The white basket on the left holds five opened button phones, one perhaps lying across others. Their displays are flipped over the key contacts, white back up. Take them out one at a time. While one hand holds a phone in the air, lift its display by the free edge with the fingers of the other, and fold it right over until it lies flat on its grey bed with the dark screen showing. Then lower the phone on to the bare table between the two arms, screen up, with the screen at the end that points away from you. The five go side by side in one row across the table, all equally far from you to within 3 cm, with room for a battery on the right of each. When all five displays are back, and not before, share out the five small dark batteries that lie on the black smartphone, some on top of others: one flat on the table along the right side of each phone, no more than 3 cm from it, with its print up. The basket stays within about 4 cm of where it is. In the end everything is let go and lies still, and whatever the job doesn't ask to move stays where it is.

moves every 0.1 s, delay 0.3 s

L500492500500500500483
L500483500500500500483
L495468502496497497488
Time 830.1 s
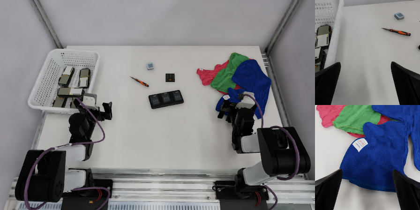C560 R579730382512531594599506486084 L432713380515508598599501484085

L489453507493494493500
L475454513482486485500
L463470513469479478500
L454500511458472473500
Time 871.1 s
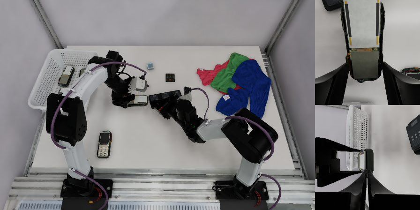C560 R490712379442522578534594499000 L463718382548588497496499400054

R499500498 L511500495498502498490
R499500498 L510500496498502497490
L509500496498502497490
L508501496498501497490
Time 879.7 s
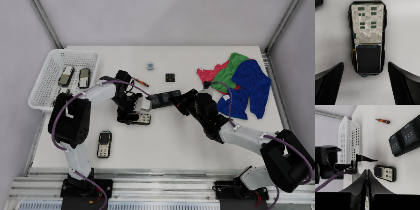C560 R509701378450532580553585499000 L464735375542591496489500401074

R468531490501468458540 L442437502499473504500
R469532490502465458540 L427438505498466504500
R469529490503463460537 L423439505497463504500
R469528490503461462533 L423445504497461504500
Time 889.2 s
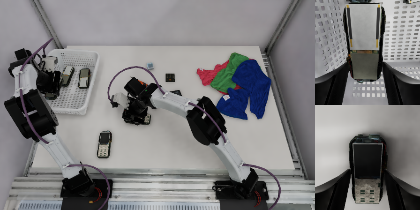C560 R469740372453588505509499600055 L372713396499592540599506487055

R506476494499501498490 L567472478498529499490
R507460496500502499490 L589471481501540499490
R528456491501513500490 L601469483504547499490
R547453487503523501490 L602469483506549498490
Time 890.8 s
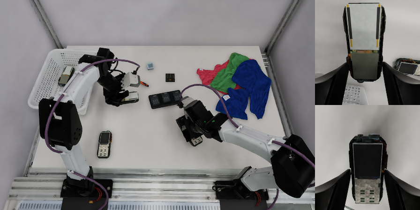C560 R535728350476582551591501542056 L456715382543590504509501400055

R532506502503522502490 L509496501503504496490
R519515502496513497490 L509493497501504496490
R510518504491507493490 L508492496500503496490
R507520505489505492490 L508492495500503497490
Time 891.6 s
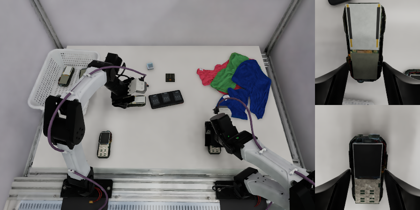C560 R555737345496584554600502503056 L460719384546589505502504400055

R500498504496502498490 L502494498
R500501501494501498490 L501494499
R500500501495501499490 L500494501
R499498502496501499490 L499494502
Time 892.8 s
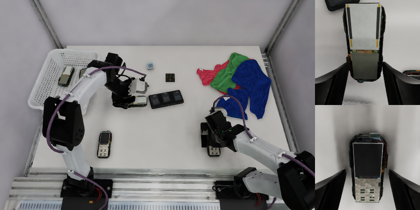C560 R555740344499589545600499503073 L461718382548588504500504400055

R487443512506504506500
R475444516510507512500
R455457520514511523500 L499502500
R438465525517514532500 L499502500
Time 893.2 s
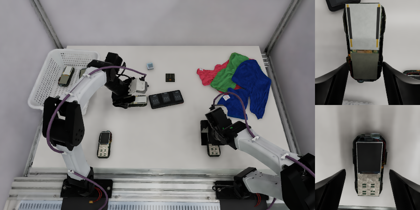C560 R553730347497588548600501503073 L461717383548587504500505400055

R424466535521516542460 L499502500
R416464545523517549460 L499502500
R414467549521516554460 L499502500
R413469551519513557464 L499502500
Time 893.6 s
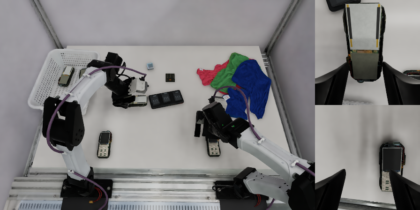C560 R538720351482579559597525496063 L461717383548587504500505400055

R411466552517510560469
R409459551517506564485
R422455546516503555500 L499502500
R437453539515502547500
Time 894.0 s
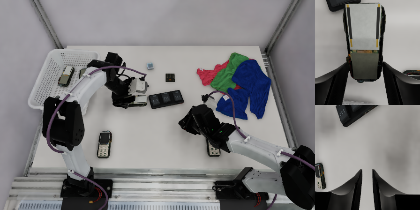C560 R516720361461558571576564490000 L461717383548587504500505400055

R455454532513501534500
R467453529513501524500
R474455527512500517500
R479467524509500511500
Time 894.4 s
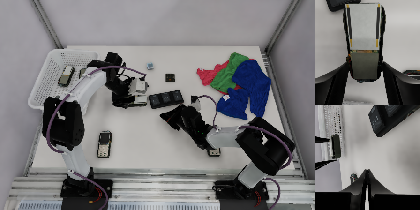C560 R498722371447538575547588489000 L461717383548587504500505400055

R486479517506500507500
R491484513505500505500
R495485509504500504500
R495484509505501504500
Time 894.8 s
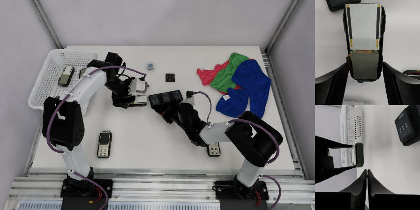C560 R492715376443527577537593495000 L461717383548587504500505400055

R495485509504501504500
R495485509504501503500
R497486509504501503500
R498491505503501502500
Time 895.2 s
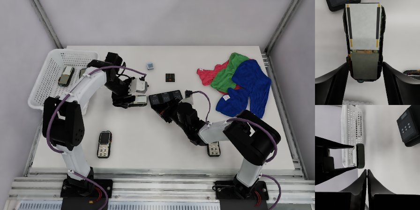C560 R491714376442526577536593496000 L461717383548587504500505400055

R500497502
R501501501
R502502501
R502501501
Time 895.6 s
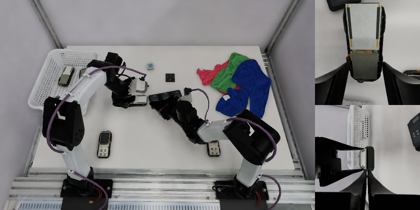C560 R490711378441521578533594499000 L461717383548588504500505400055

R502501501
R502501501
R502501501
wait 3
R501503500
R501504500
R501504500
R501504500
R500503500
R501502500
R501502500
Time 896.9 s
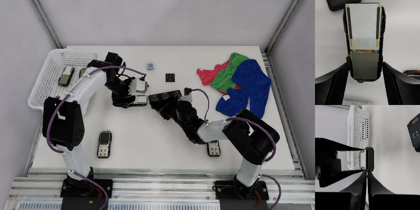C560 R490711378442522578533594499000 L461717383548588504500505400055

hold
hold
hold
R501502499
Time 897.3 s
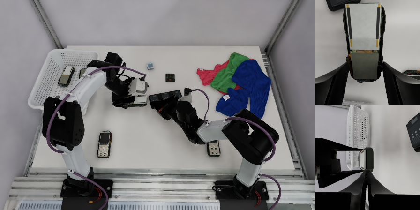C560 R490711378442522578533594499000 L461717383548588504500505400055

R501503499
R500504499
R500504499
R500504499
R501502498
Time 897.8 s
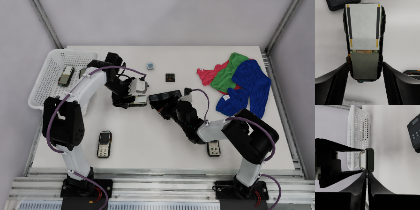C560 R490711378442521579533594499000 L461717383548588504500505400055

R501501498
R501501498
hold
hold
hold
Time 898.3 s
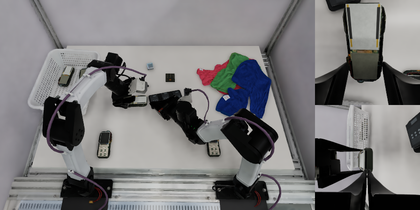C560 R490712378442522578533594498000 L461718383548588504500505400055

hold
hold
R499498500
R499498500
R500498500
R499498500
R499498500
R499498500
R499498500
R500498500
R500498500
R500498500
R499498500
R500498500
R500498500
R500498500
R500498500
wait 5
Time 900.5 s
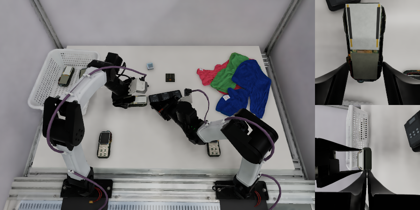C560 R490712378442522578533594498000 L461718383548588504500505400055

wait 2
L509500497500503500490
L517500493500506500490
L523500489500508500490
L528499487500509500490
L520499490501507500490
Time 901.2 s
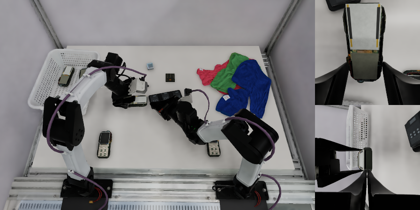C560 R490712378442522578534594498000 L462718382548588504499504400055

L513498494500504499490
R498499499 L511497495500503498490
R498498499 L510497496499503497490
R498498499 L509497496499502497490
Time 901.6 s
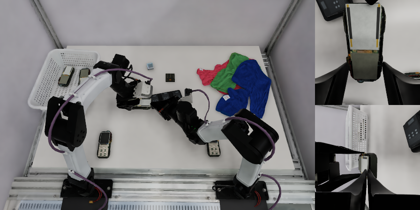C560 R491713378443523579534594498000 L466718380546589502494505400055

R498498499 L508497497499502497490
R498494500501499503500 L508497496499502497490
R498491500501499505500 L508497496499502497490
R497486500501499507500 L508497496499502497490
R495483500501500509500 L508497497500502497490
R494479500501499510500 L508497496499502497490
R493476500501499512500 L508497497499502497490
R490475502501500511500 L508497497499502497490
R487476502501499511500 L508497497499502497490
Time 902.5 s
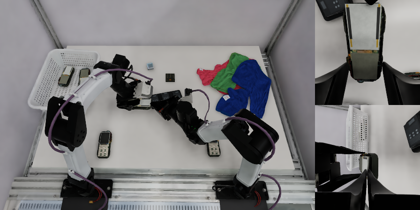C560 R491712378443522579533595498000 L466718380546589502494505400055

R483478504501499507500 L507497497499502497490
R480479504500499505500 L507497497500502497490
R475487503500501501500 L506496498
R474500501498503497500 L503497499
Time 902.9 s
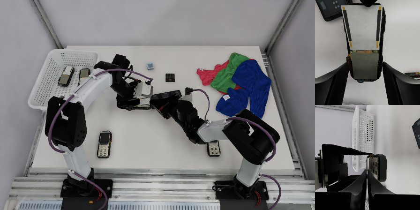C560 R489707379442517580526597499000 L466718380546589501494505400055

R476515502496506492500 L498498502
R478526505496508489500 L493499504502498502490
R482536508496510487500 L492499504502498503490
R485542509496510485500 L492499504502498503490
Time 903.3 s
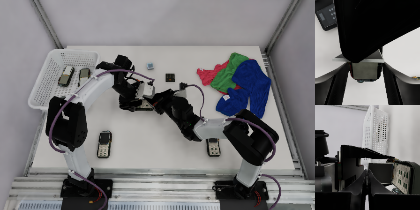C560 R481698379440511579522597503000 L470718379550587498491504400055

R490543508496509486500 L493499504502498503490
R494541508497508487500 L494499504502499503490
R499537506498506490500 L495499503501499502490
R501535504498505492500 L496499502
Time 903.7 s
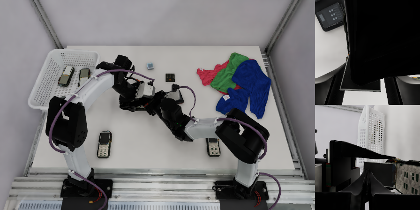C560 R475704380446517582530595500000 L470718379550587499491504400055

R501529503498503494500 L497498502
R500522502499502495500 L498498502
R500517501499502496500 L499498501
R500513501499502497500 L500498501
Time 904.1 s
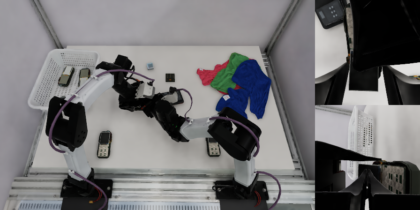C560 R475710381450521584536593498000 L469718379548588499491504400055

R500504501499502497500 L501498500
R500495500499502497500 L501498501
R508490499499502496500 L501498501
R516484498499502496500 L501498501
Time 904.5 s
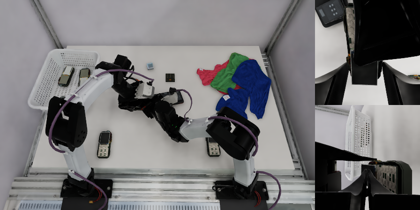C560 R475711381450522584537593498000 L468718379548588499492504400055

R530481496500502497500 L501498501
R541486495500502497500
R545501494498501495500
R548508496497501493500
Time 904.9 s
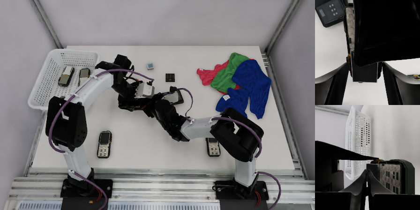C560 R476705380450521584536593498000 L468718379548588500491504400055

R544509495496500493500
R541509492496499493500
R534508493497499494500
R528510493497499494500
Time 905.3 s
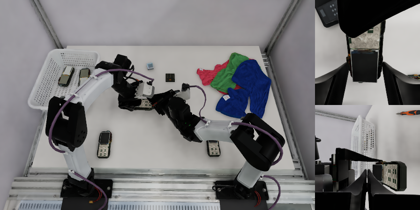C560 R490700379452521585537593498000 L468718379548588500491504400055

R523514494496499494500
R521516494495499494500
R519515495496499494500
R516514496496499495500
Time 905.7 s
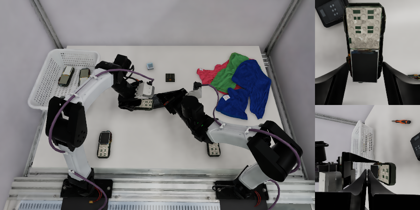C560 R499697379453520586538592499000 L468718379548588500491504400055

R514515496496499495500
R513515496496499495500
R511516496496500495500
R511515496496500495500
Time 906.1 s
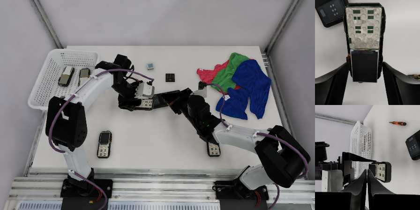C560 R503696378453521586539592499000 L468718379548588500491504400055

R511514497496500496500
R510516497496500496500
R509516498496501496500
R506517498496500496500
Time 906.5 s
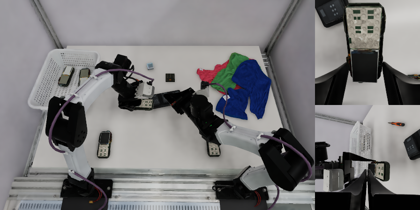C560 R505695377452522585540592499000 L468718379548588500491504400055

R505517498496500496500
R505516498496500496500
R505516499496501496500
R505514499497501496500
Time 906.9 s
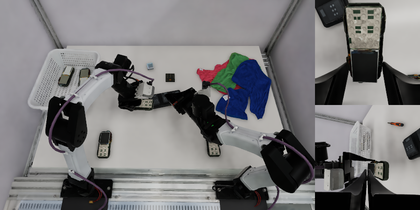C560 R506695377452522585540592499000 L468718379548588500491504400055

R503510499498501498500
R502506500
R501503501
hold
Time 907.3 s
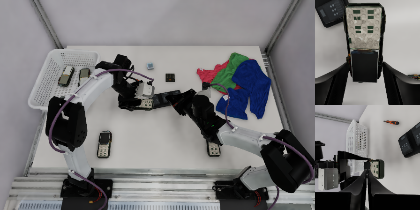C560 R507699377452526584543590497000 L468718379548588500491504400055

hold
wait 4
R498501502
R495502502
R481506503
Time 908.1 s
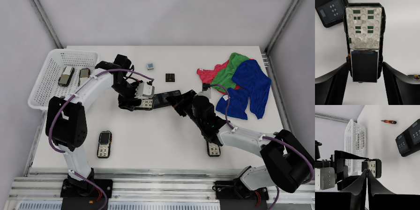C560 R507699377453526584543590496000 L469718379548588500491504400055

R466507505501500502500
R468503504501499503500
R459493505503499506500
R458484508505500509500
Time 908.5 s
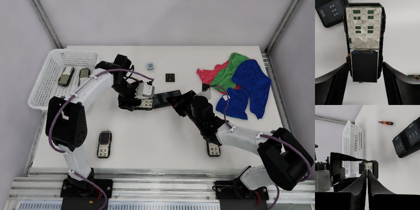C560 R506704378455529584546589493000 L469718379548588500491504400055

R450483511505501509500
R458486507504500508500
R459488506503501507500
R459488507503501507500
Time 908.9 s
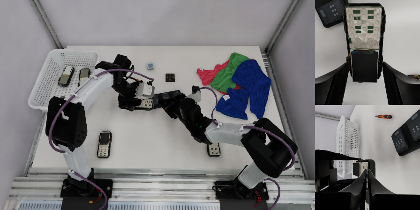C560 R495708378454529584546589494000 L469718379548588500491504400055

R456489508503501507500
R457495505502500507500
R464500504502501507500
R475496504502501507500
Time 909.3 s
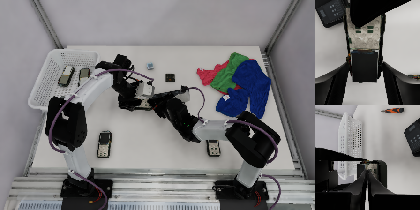C560 R484710380453527584545589496000 L469718379548588500491504400055

R482492502502501506500
R486496499501499505500 L503500499
R487501498500499504500 L503500499
R488505498500499504500 L503500499
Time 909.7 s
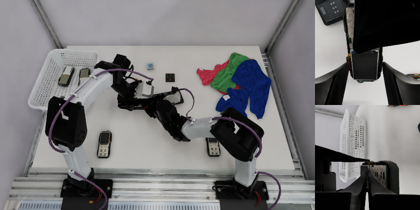C560 R478712382454525585542591496000 L467718380547588500493504400055

R488510496499498503500 L503500498
R489510495499498502500 L504499498
R490511494498497501500 L505499497
R490511493498497500500 L505499496
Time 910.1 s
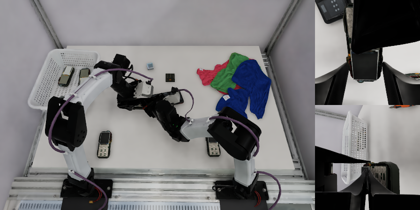C560 R477712383455522586539592497000 L467718380547588501493505400055

R490512492497496499500 L505499496
R490511492497496499500 L505499496
R490510492497496499500 L505499496
R491503491496496498500 L502500498
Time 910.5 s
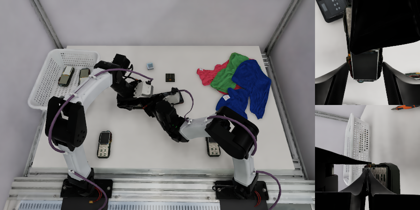C560 R477712384455520587537593498000 L467718381546589502493505400055

R492495491496496497500
R501490490496497496500 L497501501
R509485489496497495500 L497501501
R522482488497496496500 L496501502
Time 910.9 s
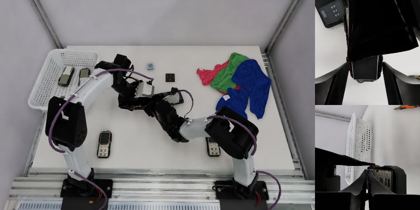C560 R477711383454519587536593499000 L469717380549587500492505400055

R533481487498496498500 L494502503502499504490
R536484488499496498500 L493502504502499504490
R538485491499497498500 L494502504502499504490
R535485489499496498500 L494502504502499504490
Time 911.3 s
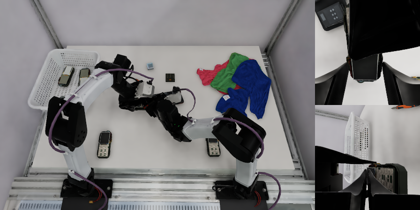C560 R482708381454523586539592496000 L470717379551586498491503400055

R533487488499496498500 L494502503502499503490
R527488489499495498500 L496501503501499502490
R521490490500495498500 L498501502
R515493490499495497500
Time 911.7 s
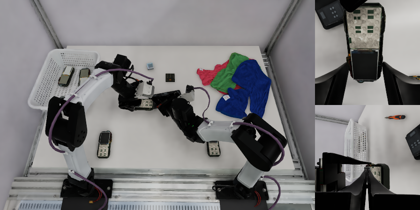C560 R495704380456524586540591495000 L469717379549587499492504400055

R513495490499495497500
R510494490499496498500
R509494491499496498500
R507495492499496498500
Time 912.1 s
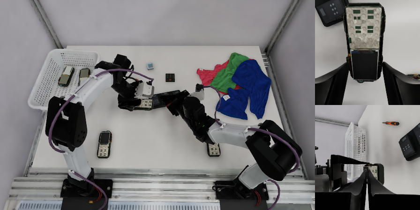C560 R502702379456525586542591495000 L468718379548588500492504400055

R507496492499496498500
R505497493499496499500
R504496493500496499500
R504495493500496500500
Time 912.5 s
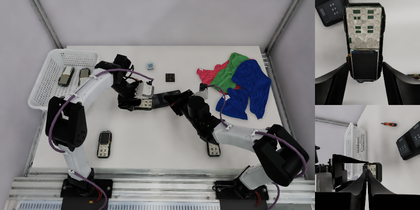C560 R505701379456526586542590495000 L468718379548588500492504400055

R502495493500497500500
R501494494500497500500
R498495494500497500500
R498496494500497500500
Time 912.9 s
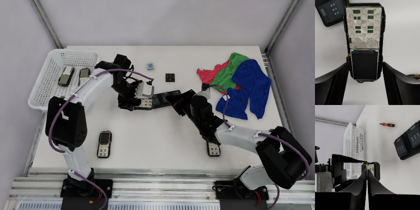C560 R508701378455526586543590495000 L468718380548588500492505400055

R498496495500497500500
R498496495500497500500
R498496495
R499497496
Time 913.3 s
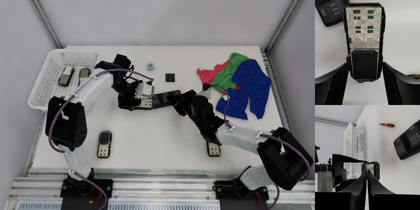C560 R508700378455526585543590495000 L468718380548588500492505400055

R499499498
hold
hold
hold
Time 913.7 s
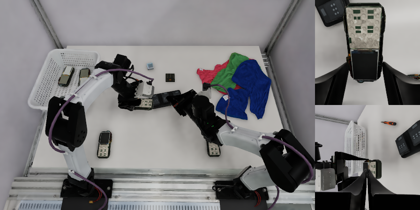C560 R507699377453526585543590496000 L468718380548588500492505400055

hold
R504500500 L498506497502500501490
R509500499 L496512494504500502490
R509500499 L491530486508500504490
R508499500 L486543481511499506490
